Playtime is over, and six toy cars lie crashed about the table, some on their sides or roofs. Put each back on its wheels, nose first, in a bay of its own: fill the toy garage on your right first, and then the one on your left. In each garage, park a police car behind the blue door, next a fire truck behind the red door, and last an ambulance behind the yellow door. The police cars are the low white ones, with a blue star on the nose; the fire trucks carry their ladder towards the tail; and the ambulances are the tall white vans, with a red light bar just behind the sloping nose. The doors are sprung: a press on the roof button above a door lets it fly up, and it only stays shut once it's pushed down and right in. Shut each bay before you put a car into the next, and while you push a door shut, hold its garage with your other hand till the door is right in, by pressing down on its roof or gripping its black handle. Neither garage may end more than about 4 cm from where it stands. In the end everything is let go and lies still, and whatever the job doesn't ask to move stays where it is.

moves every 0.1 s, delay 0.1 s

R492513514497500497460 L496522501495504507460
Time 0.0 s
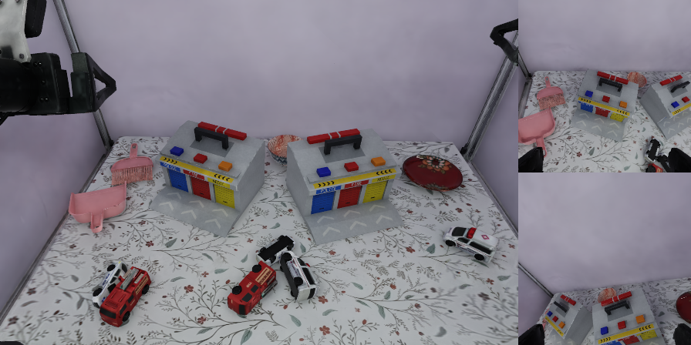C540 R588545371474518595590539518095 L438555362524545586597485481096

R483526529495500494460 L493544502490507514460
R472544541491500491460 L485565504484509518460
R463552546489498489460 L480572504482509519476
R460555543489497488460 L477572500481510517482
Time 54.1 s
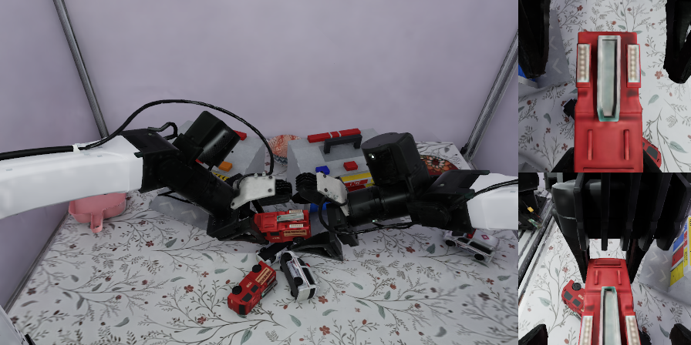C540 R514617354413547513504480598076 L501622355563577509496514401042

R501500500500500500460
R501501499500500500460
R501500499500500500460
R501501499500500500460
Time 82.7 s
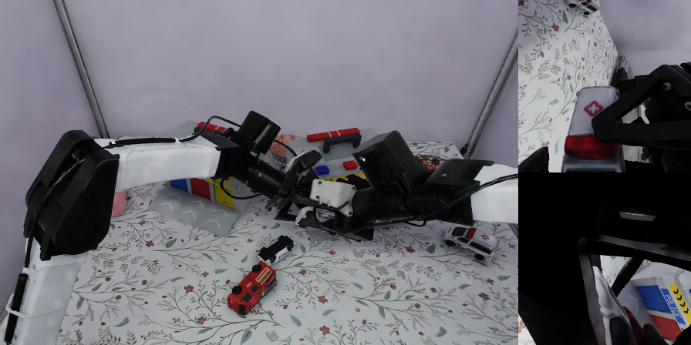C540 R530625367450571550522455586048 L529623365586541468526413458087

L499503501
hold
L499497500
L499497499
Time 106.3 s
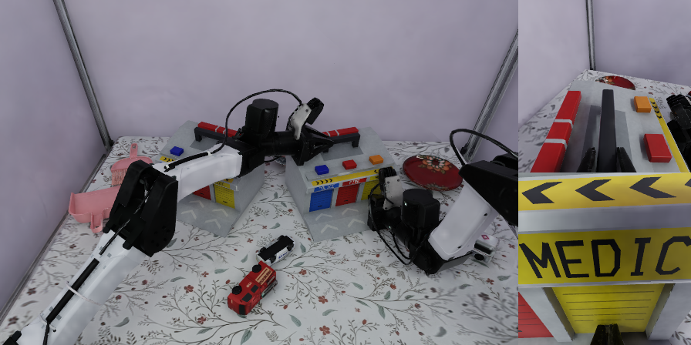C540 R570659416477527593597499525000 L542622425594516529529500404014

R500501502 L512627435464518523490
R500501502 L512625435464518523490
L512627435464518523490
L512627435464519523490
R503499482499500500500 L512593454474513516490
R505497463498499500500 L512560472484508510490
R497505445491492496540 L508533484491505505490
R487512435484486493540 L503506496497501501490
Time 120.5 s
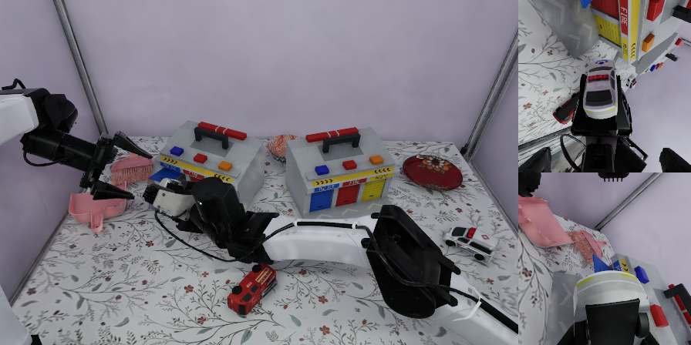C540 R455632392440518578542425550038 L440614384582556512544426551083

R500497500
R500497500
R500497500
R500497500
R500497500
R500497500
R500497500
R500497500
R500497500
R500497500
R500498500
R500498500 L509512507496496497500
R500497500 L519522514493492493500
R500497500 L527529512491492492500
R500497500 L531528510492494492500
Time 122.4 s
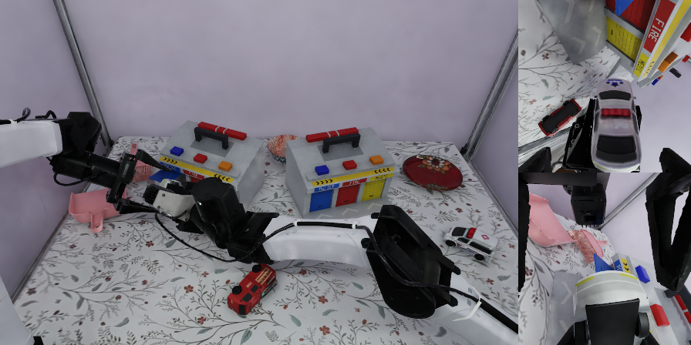C540 R455632392440519578542425551038 L450627386584553513534430562083

R500497500 L511500504
R500497500 L507501502
R500497500 L506501500
R500497500 L506502499
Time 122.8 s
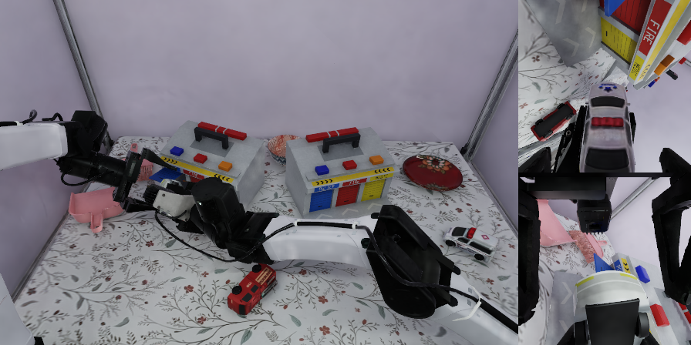C540 R455632392440519578542425551038 L451626388584552515533429563083

R500497500 L506502498
R500497500 L506502498
R500497500 L504502498
R500497500 L502501499
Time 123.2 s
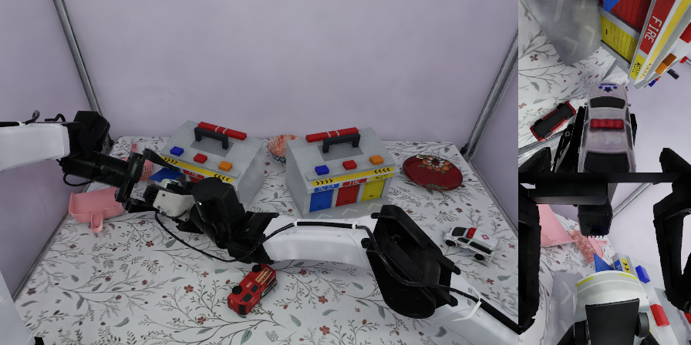C540 R455632392440519578542425551038 L452627387584552514533429562083

R500497500
R500497500
R500498500
R500498500
R500497500
R500497500
R500498500
R500498500
R500498500
R500498500
R500498500
R500498500
R500498500
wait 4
L500500500500500500460
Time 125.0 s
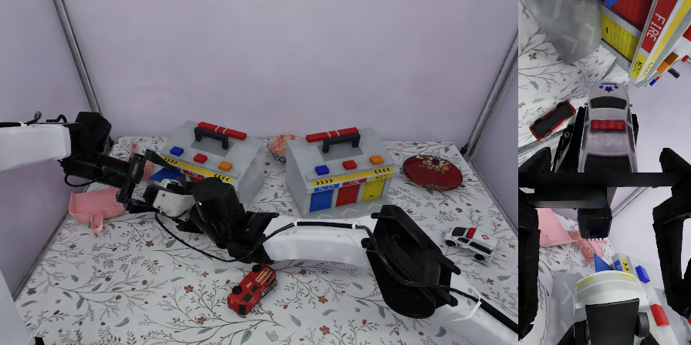C540 R455632392440519578542425551038 L452627387585551513533429562083

L500500500500500500460
L500500500500500500460
L500500500500500500460
L500500500500500500461
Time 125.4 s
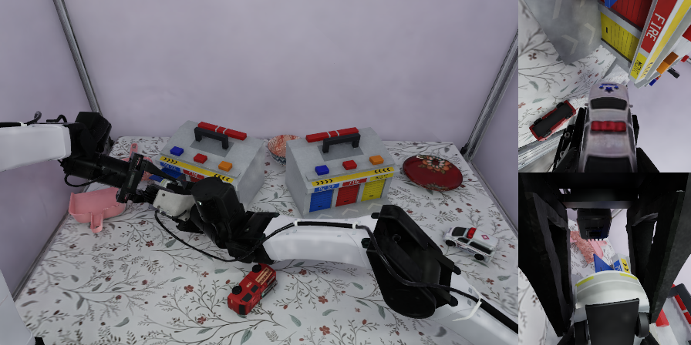C540 R455632392440519577542425551038 L452627387585551513533429562039

L500500500499500500462
L500500500499500500462
L500500500499500500462
R500499500500500501531
R500499500500500501531
R500499500500500500529
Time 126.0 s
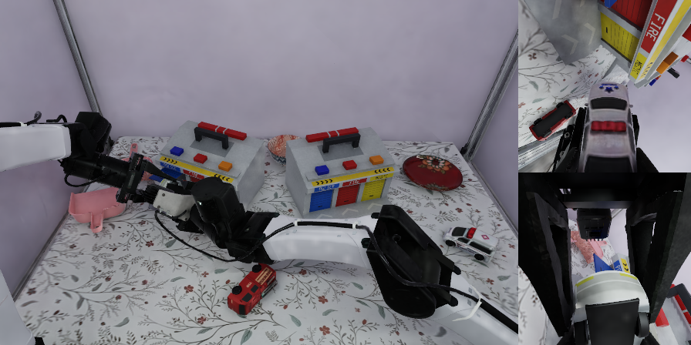C540 R455632392440518578542425551067 L452627387585551513533430563039

hold
R500504500 L500497501
R500506500 L500497502
R500506500 L500497502
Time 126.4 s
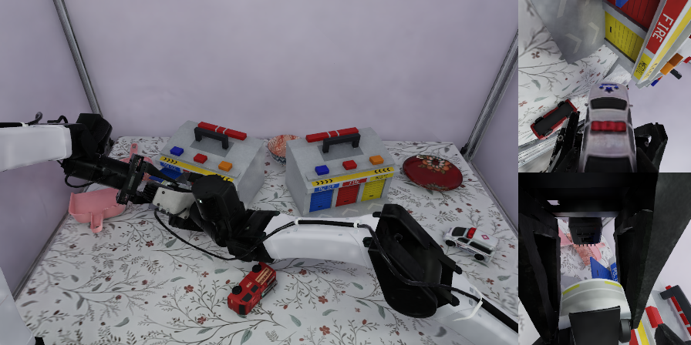C540 R455630392439518578543425550068 L452627387585552512533431564039

R508495489501500502500 L500497502
R516485479502500505500 L500497502
R521486464501497504500 L500497502
R519481454500493504500 L500497502
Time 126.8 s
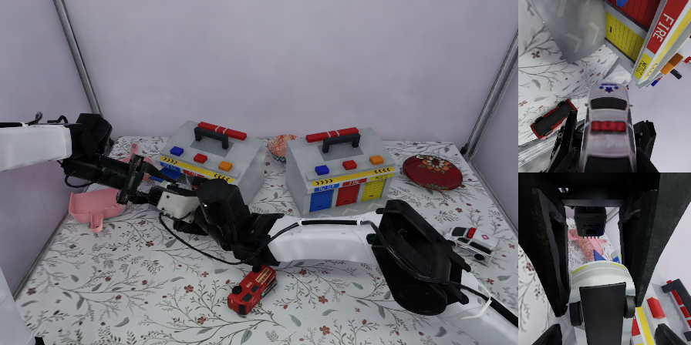C540 R459631388439519577541425551068 L452627387585552512533431564039

R503472456499486507482 L501466513521503499490
R489470461498480508482 L502436524540507498490
R481463477497477511488 L500410530554508498490
R481462487496477510500 L499393531563509498490
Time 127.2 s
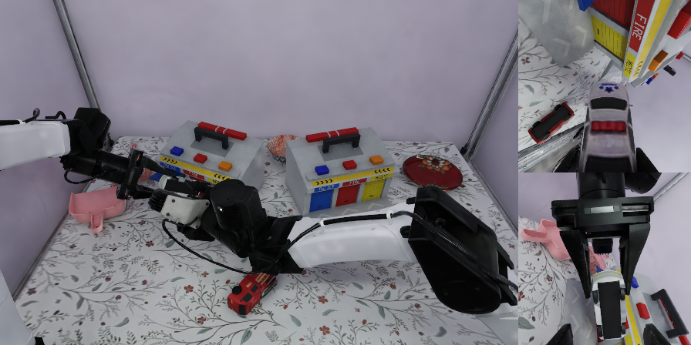C540 R459618376427513567539428557050 L453619391585548519535420549039

R482460488493475511500 L499390521563509499490
R484452489492473513500 L498395513561509500490
R494450497489474514500 L497399504559508502490
R502451504486475514500 L497398498560507503490
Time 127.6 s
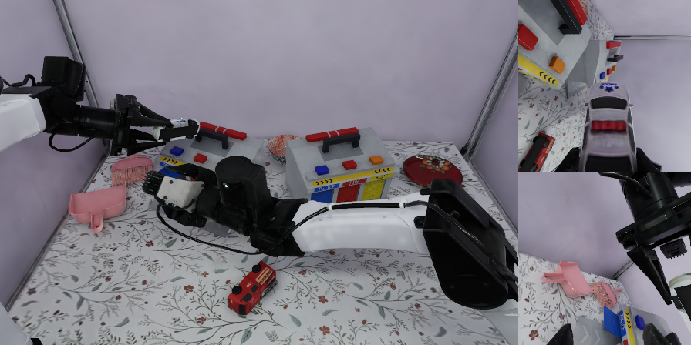C540 R453604373412504548534435568050 L453589396588533534535407497039

R511468521483481512500 L497396489561507504490
R518485535480487509500 L497395483561506505490
R522505543479493506500 L497396474562505506490
R523519546477497504500 L496398469561503506490
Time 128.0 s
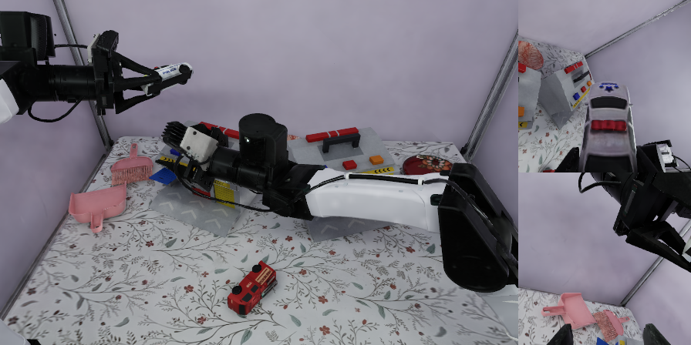C540 R459591382407496537534450580050 L453562393590516540536421450039

R522531545477500502500 L496403461561502507490
R520539544477501501500 L495406456561500507490
R520545545477503500500 L495409451561499507490
R520550546477505499500 L494412447561497507490
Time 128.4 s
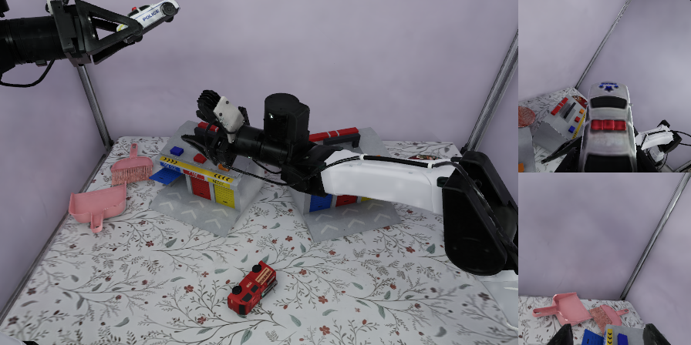C540 R468590395408495539538465586050 L454537380592500539536458416039

R521557549477507499500 L494416442561495508490
R523561551477509499500 L493421438561493507490
R525565551477510499500 L492426435562490506490
R527566551477512499500 L491430434562487505490
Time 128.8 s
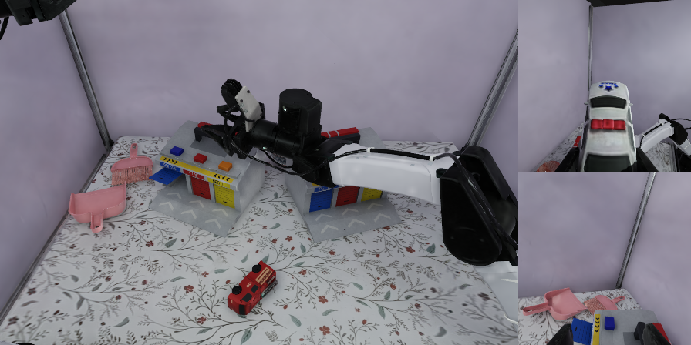C540 R476596408411498547546480587050 L453515361593486535536510407039

R529568549477512498500 L488435436562482504490
R530571547478512498500 L486438438563478502490
R523569537480510497500 L481459463552473499490
R515566527483507496500 L477478488542469495490
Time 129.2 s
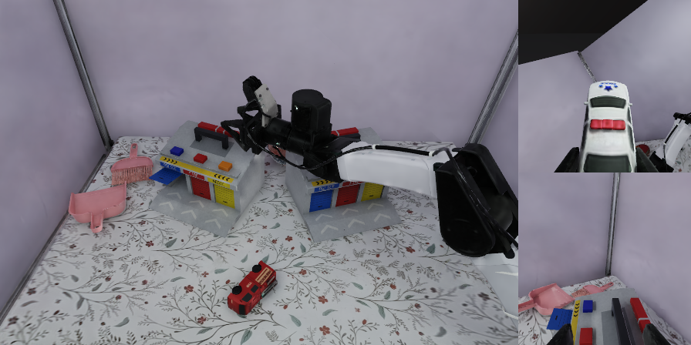C540 R484601418416501554554492584050 L453501341592475531540556427039

R506561517486505495500 L472510533519468492490
R501557510488503495500 L469535571501468490490
R499554508489502494500 L472532575493474490490
R499553507490502494500 L477520559493480491490
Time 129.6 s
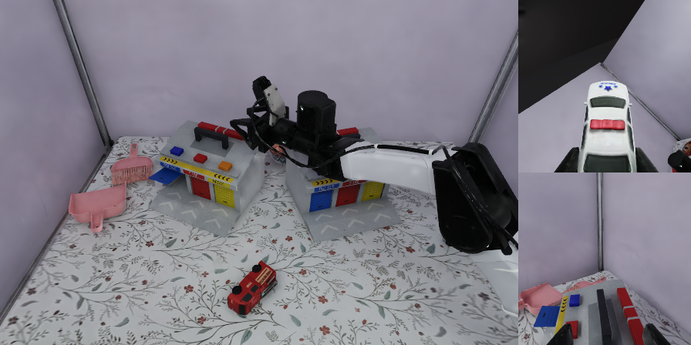C540 R487604422418503557557497582050 L448506343583466543554569451039

R499553507490502494500 L482504533498485493490
R499552507491502494500 L486499519500488494490
R499549506491501494500 L487498513501490495490
R500537504493501495500 L488499514500490495490
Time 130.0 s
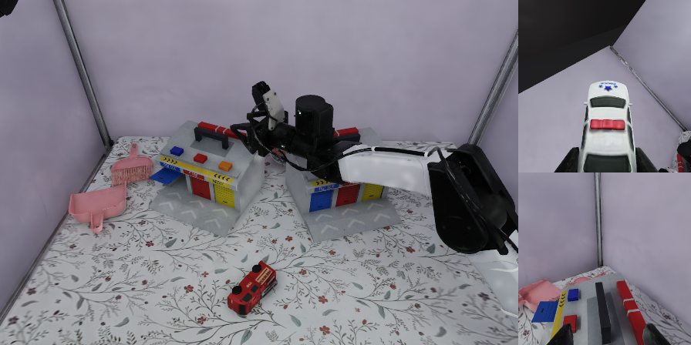C540 R487612424419508558558500581050 L447507349580466549557567453039

R501520501496500497500 L489500514499491495490
R502502500 L491500513499493495490
R501493500 L494500510499495496490
R501492500 L496499505499497498490
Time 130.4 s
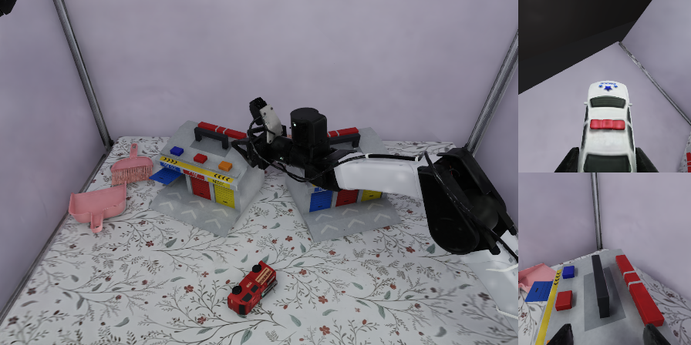C540 R487619424420514558558501581050 L444508353575463554563565457039

R501492500 L499498501
R501492500 L500498499
R500493500 L501498498
R500493499 L501498497
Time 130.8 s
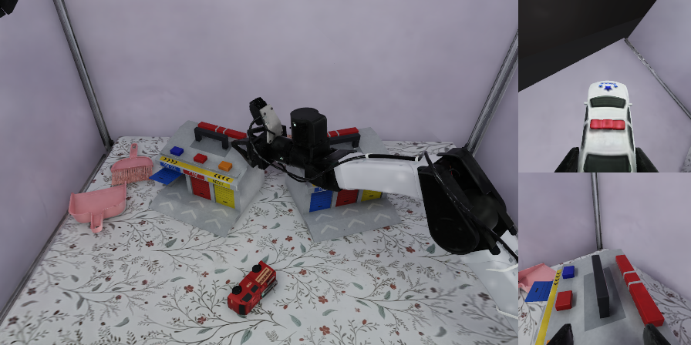C540 R487619424420514558558501581050 L444508354574463556564564458039

R500493500 L501498496
R500493500 L501497496
R500493500 L501498497
R500493499 L502498497
R500494500 L502497496
R500494500 L502498496
R500495500 L502499497
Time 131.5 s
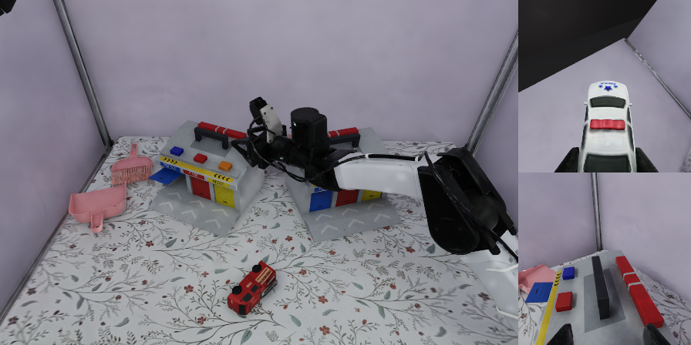C540 R487619424420514558558501581050 L444507353574462556564564458039

R500495499 L502501498
R500496499
R500496499
R500496500
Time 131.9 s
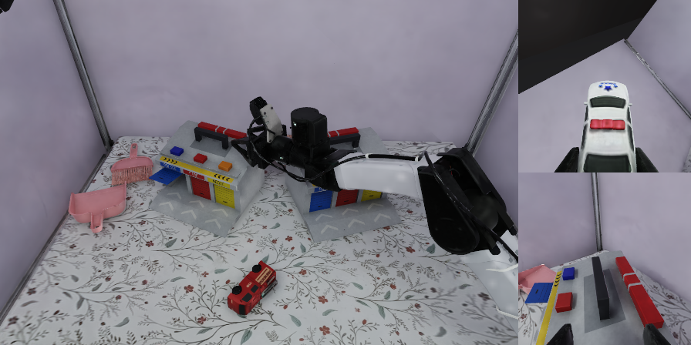C540 R487618424419513558558501581050 L444507353574462556564564458039

R500497500
R500497500 L495521521494497499490
R500496499 L489541541487492497490
R500497499 L484565560479488496490
R500497500 L480577571475485496490
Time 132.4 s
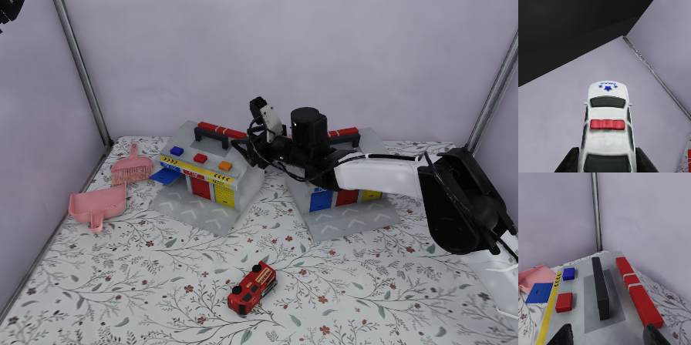C540 R487618424419513558558501581050 L443514358573466560565561455039

R500497500 L478582570473484496490
R500497500 L477583565473484497490
R500497500 L477586554474484497490
R500497500 L476586543475484498490
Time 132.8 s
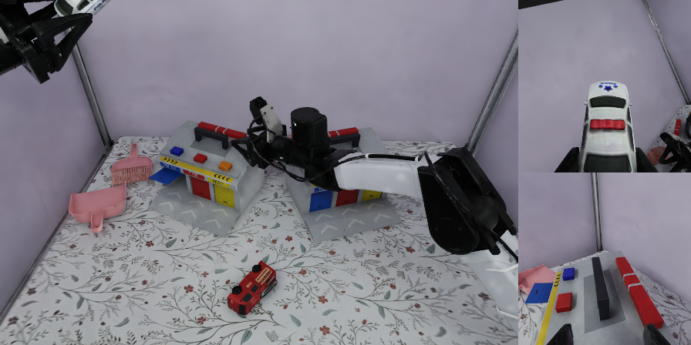C540 R487618424419513558558501581050 L438539378564485575572544447039

R500497500 L477586535476484500490
R500497499 L477588532475485501490
R500497500 L478589525475485501490
R500498500 L478593518474486502490
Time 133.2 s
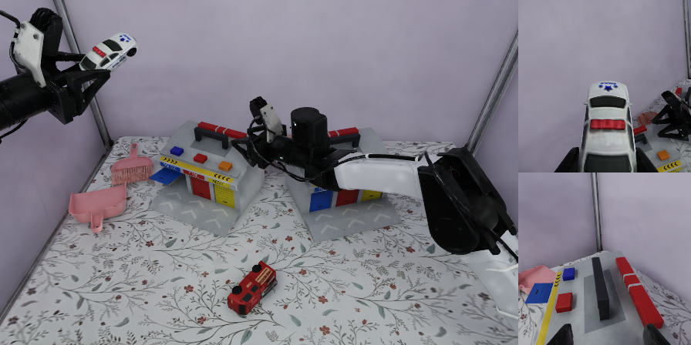C540 R487618424419513558558501581050 L434564387555505584579530447039

L478596510474486502490
L479595506474487503490
L480596500473488503490
L480595494473489504490
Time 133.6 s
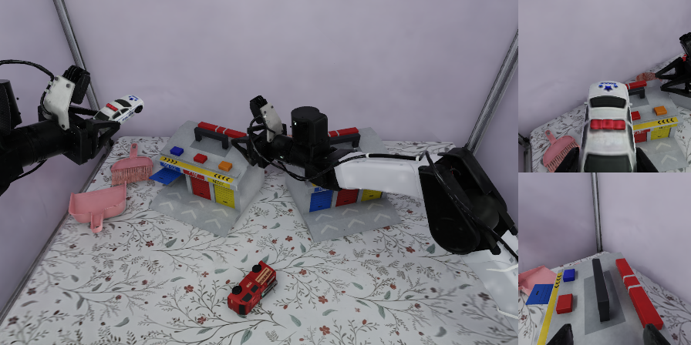C540 R487618424419513558558501581050 L429592389544530584585516450039

L481591486474489504490
L482586481476490504490
L486577484480491503490
L490570489484491502490
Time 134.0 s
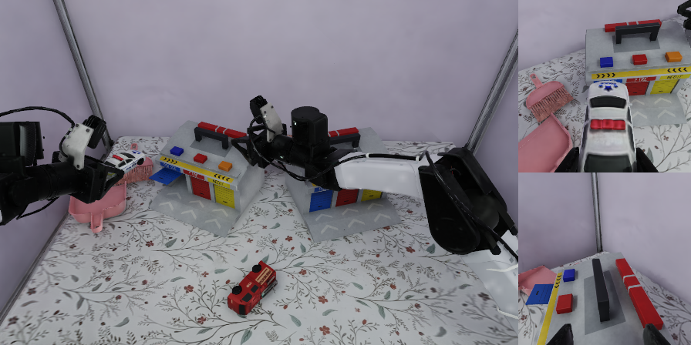C540 R487618424419513558558501581050 L425615385537551578588507454039

L497559503491493500490
L503549515498495499490
L510538527505497498490
L515530532509498497490
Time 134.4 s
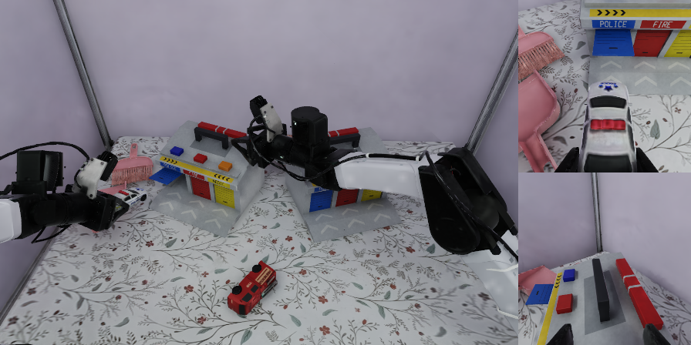C540 R487618424419513558558501581050 L424638385531564570591501459039

L517514539513499496490
L517500544517499495490
L516492545518499494490
L517488544519499494490
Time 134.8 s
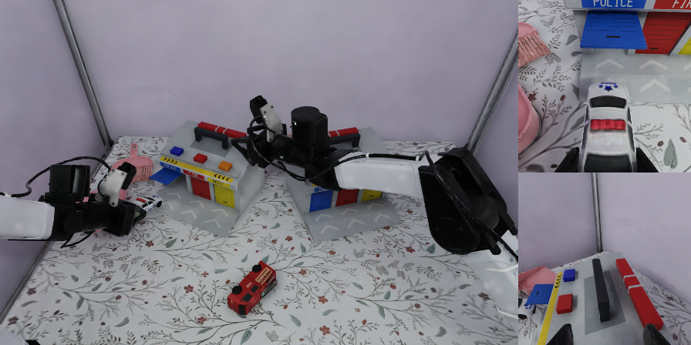C540 R487618424419513558558501581050 L429649393533562571591500458039

L517491540518500494490
L517495535516500494490
L514499526512500495490
L511501520509500496490
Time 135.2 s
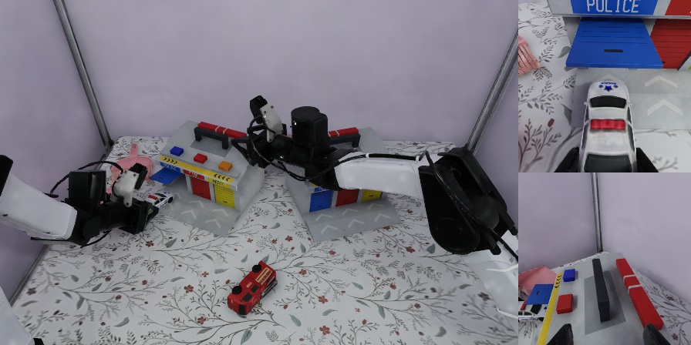C540 R487618424419513558558501581050 L433655400535557574591499458039

L508492516509500497490
L505488513508500497490
L504488509506500498490
L504488508506500498490
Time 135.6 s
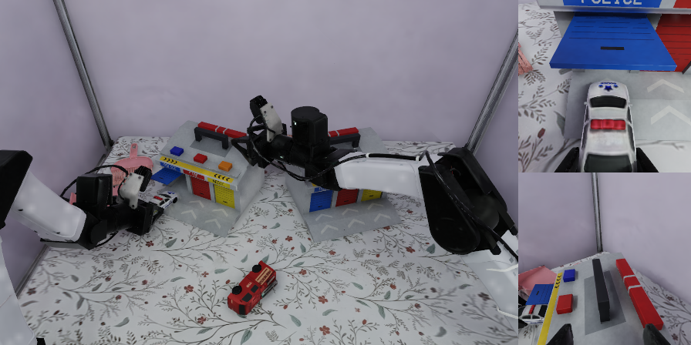C540 R487618424419513558558501581050 L434656402536554576591499458039

L504488508506500498490
L504488508506500498490
L503489508505500498490
L502491506504500499490
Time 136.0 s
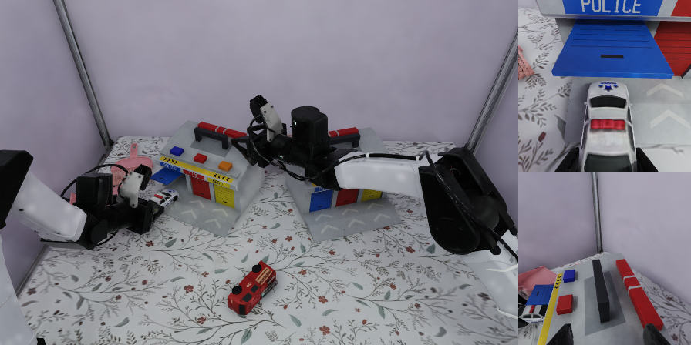C540 R487617424419513558558501581050 L435655403537552577591499458039

L501494504
L501497502
hold
hold
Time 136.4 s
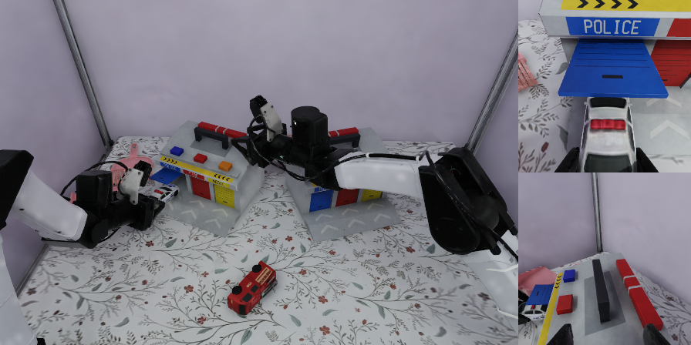C540 R487617424419513558558501581050 L435653404537549579591500458039

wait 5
L500502499
hold
L500502499
L499502499
L500502499
L500502499
L500502499
hold
R493505499499498499500 L502497507504500499490
R486509499498495498500 L505492516509500498490
R479512502498493498500 L508494521511500497490
R474524506496493497500 L510494524512500497490
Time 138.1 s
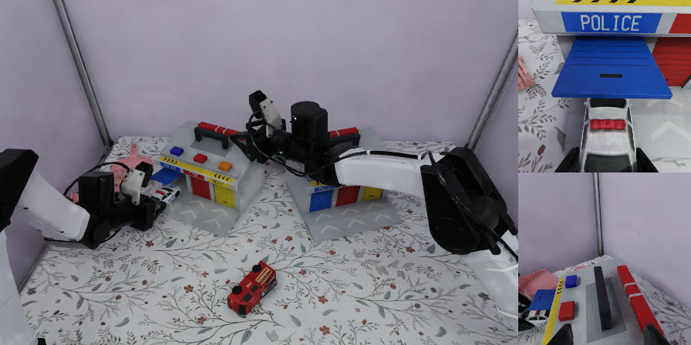C540 R485610425418508556556500583050 L436655406538548579590500457039

R474542510494495495500 L510496524512500496490
R477554512492496493500 L509498524511500496490
R480556510493498493500 L509498524510499496490
R483550508494498494500 L509497524510499497490
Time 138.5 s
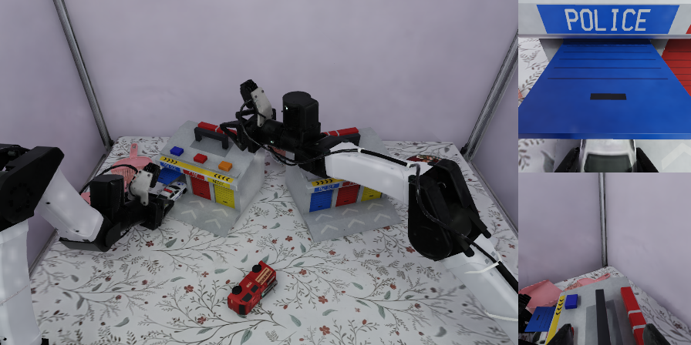C540 R479611429416507554554500584050 L439658412539542582590501456039

R487544505495499495500 L509497520507499497490
R488540503496499496500 L508498518506500498490
R490539501496499496500 L504499511503500498490
R492538499495499496500 L501499505
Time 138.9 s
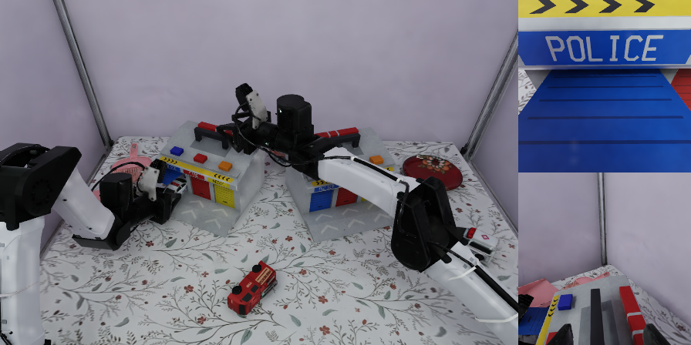C540 R477613432416506554554500584050 L442658418541536584590502456039

R492539498495499495500 L499499501501499499515
R493537497495499495500 L499499500500499499515
R493535497495499495500 L499500500501499499515
R493534497496499496500
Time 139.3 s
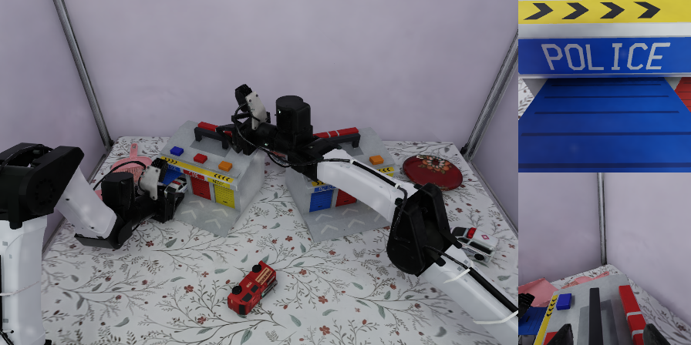C540 R477614432416507553554500584050 L442658419541536584590501456052

R493533497496499496500
R495529498496499496500
R497520500498500498500
R500509501 L493498487500500499500
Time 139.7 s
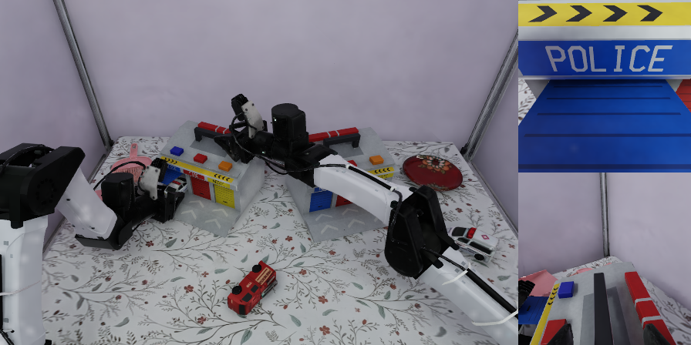C540 R475622431415512552553501585050 L442658419541534585590501456053

R502501502 L487496475501501497500
R502502502 L484499466499500497500
R502502501 L483495467
R502502501 L488491479500501498460
